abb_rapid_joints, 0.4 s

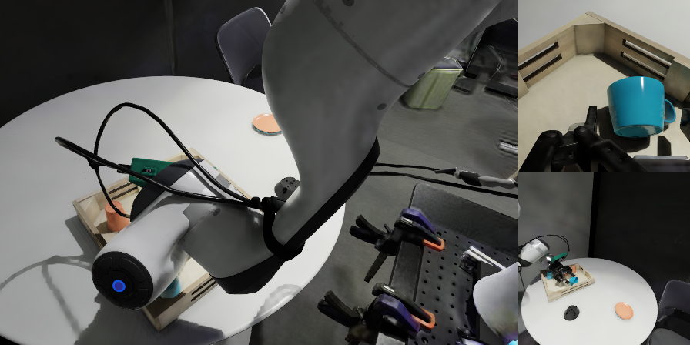R joints 30 44 -4 -105 -66 119 -35, 606 92 37, 31 -77 -55, -92 -39 2, 75. Camera 323 442 542, 30 -67 -68, -87 -48 10
MoveAbsJ [30.3,44.5,-4.4,-104.8,-65.6,118.8,-35.2], vmax, fine, tool0;
g_MoveTo 75.3;

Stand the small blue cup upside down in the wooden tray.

MoveAbsJ [30.4,43.9,-5.0,-105.9,-66.1,120.1,-34.2], vmax, fine, tool0;
g_MoveTo 75.5;
